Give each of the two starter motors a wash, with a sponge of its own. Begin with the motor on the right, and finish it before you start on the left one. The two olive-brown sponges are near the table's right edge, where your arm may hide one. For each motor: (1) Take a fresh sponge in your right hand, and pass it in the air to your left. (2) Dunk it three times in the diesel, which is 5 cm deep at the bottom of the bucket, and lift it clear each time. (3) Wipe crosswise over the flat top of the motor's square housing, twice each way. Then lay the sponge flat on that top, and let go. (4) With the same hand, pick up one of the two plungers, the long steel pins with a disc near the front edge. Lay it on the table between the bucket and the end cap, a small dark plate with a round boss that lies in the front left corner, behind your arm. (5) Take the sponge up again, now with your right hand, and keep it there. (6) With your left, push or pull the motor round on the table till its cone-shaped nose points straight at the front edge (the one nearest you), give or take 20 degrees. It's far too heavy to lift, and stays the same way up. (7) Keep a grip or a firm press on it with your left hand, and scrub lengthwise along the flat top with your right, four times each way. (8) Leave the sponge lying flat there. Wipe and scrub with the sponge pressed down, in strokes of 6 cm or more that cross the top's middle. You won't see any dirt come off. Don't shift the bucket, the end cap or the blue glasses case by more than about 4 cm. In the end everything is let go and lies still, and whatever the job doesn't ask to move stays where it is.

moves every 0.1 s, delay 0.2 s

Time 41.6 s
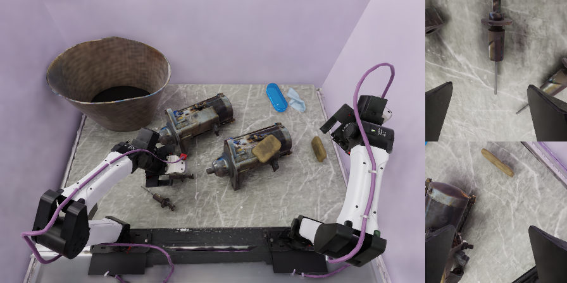C559 R606675355532576556571520433088 L465719347545587519498522402088

L499502496
L498501497
L498501499
hold
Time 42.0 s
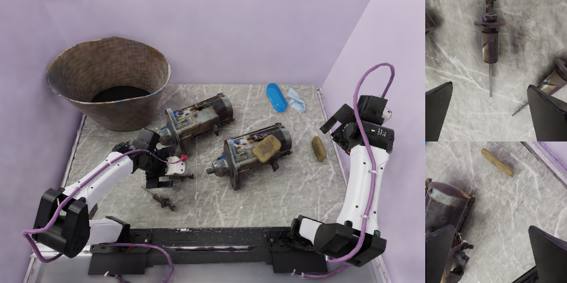C559 R606675355532576556571520433088 L465720346546588516497519402088

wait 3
L501503502
L504507503500500501500
L510516505500501500486
L516523509502502500486
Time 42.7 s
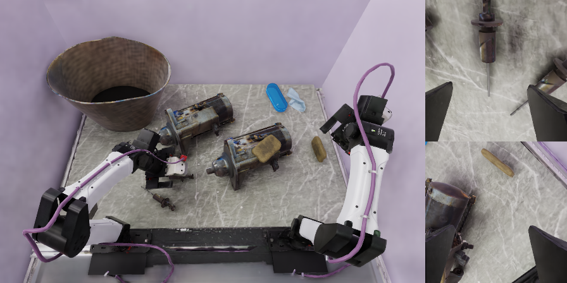C559 R606675355532576556571520433088 L465720345545588515497518402088

L519526512503501500478
L520524515504500499488
L517518517506499499482
L515514517506498499489
